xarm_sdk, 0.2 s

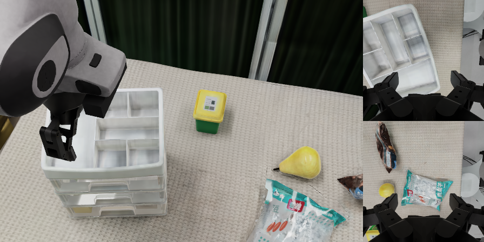R 334 -254 309, 2 1 -100, -100 4 -2, 85. L 332 241 299, -1 1 -100, -100 4 1, 85. Camera 10 -2 869, 55 13 -82, 22 -97 0
right.set_servo_cartesian([334.3, -253.8, 309.3, -179.0, 0.8, -92.4])
right.set_gripper_position(849)
left.set_servo_cartesian([332.3, 240.7, 299.1, 179.7, 0.5, -92.1])
left.set_gripper_position(849)

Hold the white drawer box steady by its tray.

left.set_servo_cartesian([352.5, 236.5, 307.8, 181.3, -3.6, -90.6])
